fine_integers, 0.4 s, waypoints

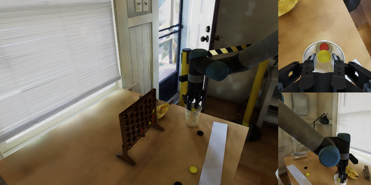R 537 -324 113, 0 -1 -100, -65 -76 1, 34. Camera 402 486 633, 43 -77 -47, -88 -46 -6
53688,-32365,11268,29401,-10864,57,3431

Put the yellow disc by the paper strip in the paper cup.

53538,-32214,12093,29424,-10877,-43,4338
